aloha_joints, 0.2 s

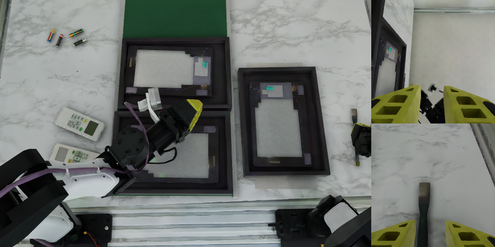R joints -50 67 17 0 -32 -34, 234 -453 43, 75 -10 -65, -11 -99 2, 27. L joints -50 93 22 70 0 -89, 259 -19 164, 63 -78 -3, 1 -2 100, 20. Camera -1 -2 856, 30 2 -95, -2 -100 -3
[-0.872, 1.624, 0.383, 1.214, -0.002, -1.559, 0.21, -0.871, 1.172, 0.301, -0.005, -0.566, -0.588, 0.29]

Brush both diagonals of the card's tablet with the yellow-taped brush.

[-0.872, 1.624, 0.383, 1.214, -0.002, -1.559, 0.22, -0.862, 1.231, 0.247, 0.078, -0.555, -0.583, 0.30]
